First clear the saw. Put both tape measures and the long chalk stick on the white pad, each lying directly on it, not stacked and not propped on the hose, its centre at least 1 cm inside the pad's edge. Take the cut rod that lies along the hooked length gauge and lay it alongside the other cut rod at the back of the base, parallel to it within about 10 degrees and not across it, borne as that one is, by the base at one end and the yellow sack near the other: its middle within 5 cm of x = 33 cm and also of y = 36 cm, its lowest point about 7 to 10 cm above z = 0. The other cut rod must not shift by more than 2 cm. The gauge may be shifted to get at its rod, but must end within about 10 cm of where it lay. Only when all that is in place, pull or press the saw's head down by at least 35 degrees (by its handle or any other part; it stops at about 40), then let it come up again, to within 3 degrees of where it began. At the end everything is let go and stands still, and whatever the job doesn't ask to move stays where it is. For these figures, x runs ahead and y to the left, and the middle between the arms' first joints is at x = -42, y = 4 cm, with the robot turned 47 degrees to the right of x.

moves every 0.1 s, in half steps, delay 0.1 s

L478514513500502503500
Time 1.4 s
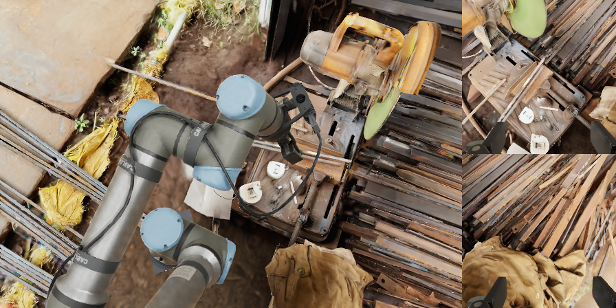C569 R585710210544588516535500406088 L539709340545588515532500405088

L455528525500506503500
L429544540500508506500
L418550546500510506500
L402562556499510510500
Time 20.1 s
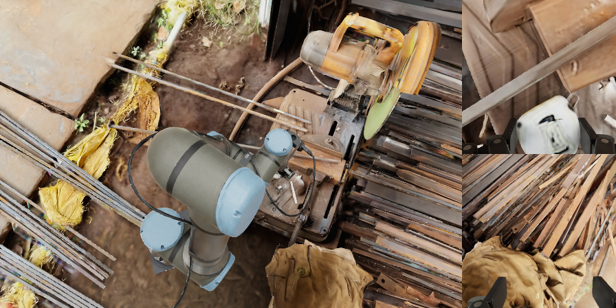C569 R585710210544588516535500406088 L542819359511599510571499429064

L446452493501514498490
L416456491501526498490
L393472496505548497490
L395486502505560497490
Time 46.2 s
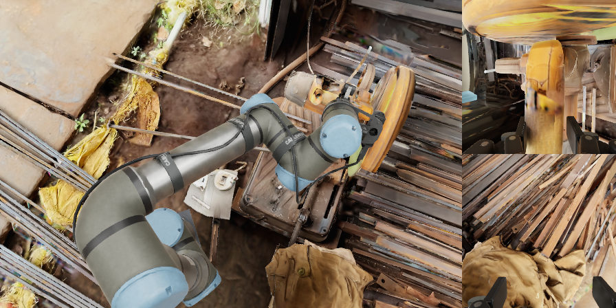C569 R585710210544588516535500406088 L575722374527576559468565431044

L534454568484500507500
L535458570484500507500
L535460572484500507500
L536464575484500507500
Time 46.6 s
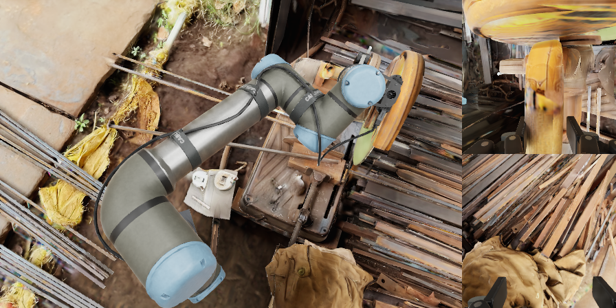C569 R585710210544588516535500406088 L581714385523582552466557425044

L537468577484500507500
L537470577484500507500
L536476575484500507500
L534480574484500507500
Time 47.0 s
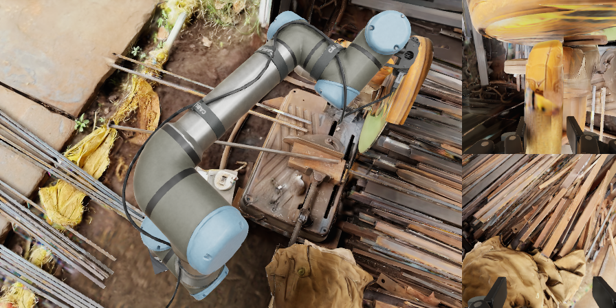C569 R585710210544588516535500406088 L588708399519588543464548420044

L532484567486500507500
L529486562488500505500
L521492547492500503500
L517494538493500502500
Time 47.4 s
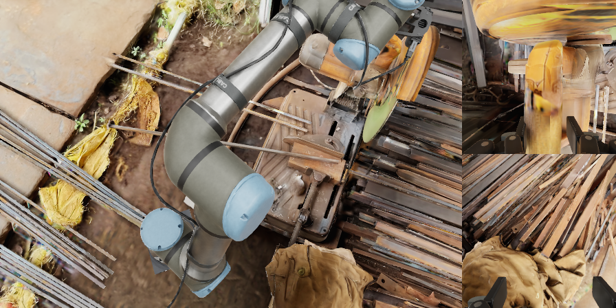C569 R585710210544588516535500406088 L593704411516592536463540416044

L507498519
L503500508
hold
hold
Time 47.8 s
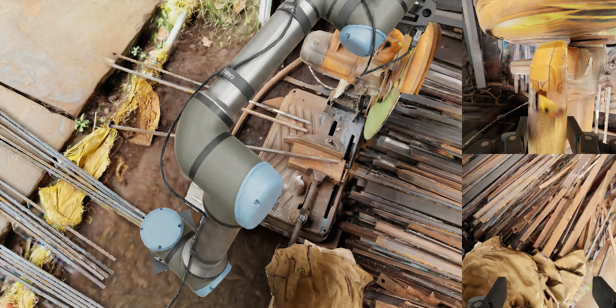C569 R585710210544588516535500406088 L595704415515593534462537415044

hold
L497478495500500500519
L493456486500500500519
L488422474500500500520
L486404464500500500508
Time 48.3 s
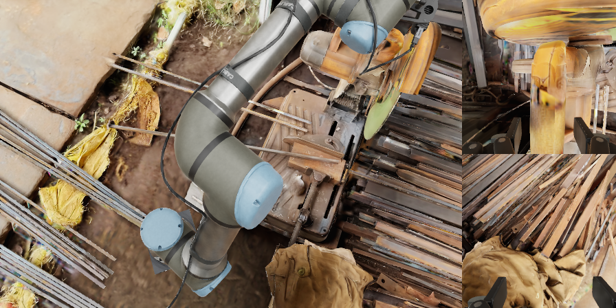C569 R585710210544588516535500406088 L594699413515593534462537415060

L486410467
L488430474
L495468488
L500488494
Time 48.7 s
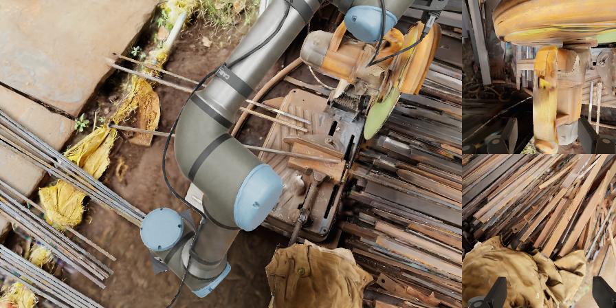C569 R585710210544588516535500406088 L592685408515593534462537415066

hold
hold
hold
hold
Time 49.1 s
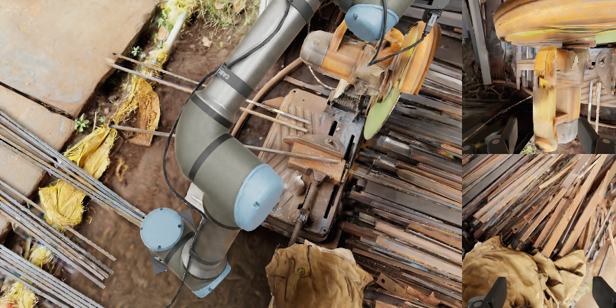C569 R585710210544588516535500406088 L592684408515593534462537415066

hold
hold
hold
hold
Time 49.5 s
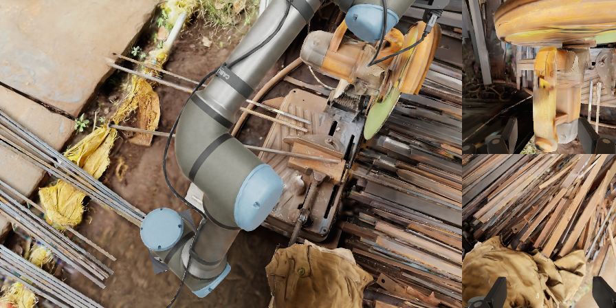C569 R585710210544588516535500406088 L592684408515593534462537415066

hold
hold
hold
hold
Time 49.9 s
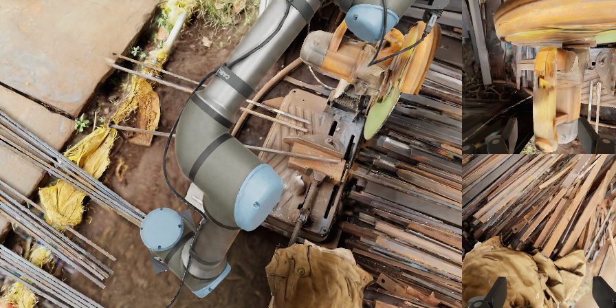C569 R585710210544588516535500406088 L592684408515593534462537415066

hold
hold
hold
hold
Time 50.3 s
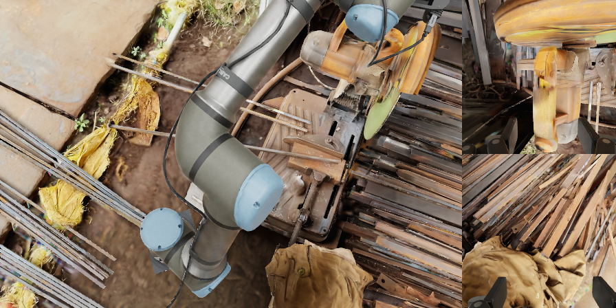C569 R585710210544588516535500406088 L592684408515593534462537415066

done
